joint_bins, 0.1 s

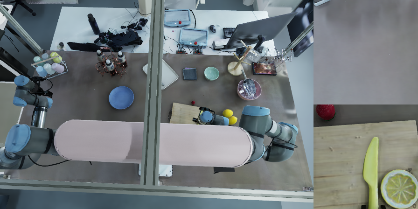R joints 21 -94 118 -71 96 88, 297 -356 33, 13 -3 -99, -24 -97 0, 26. L joints -93 -81 -92 -99 -135 0, 432 891 196, 5 3 -100, 3 -100 -3, 88. Camera -142 -28 1608, 35 2 -94, 3 -100 -1

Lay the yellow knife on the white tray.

128 128 128 128 128 128 1 128 128 128 128 128 128 255
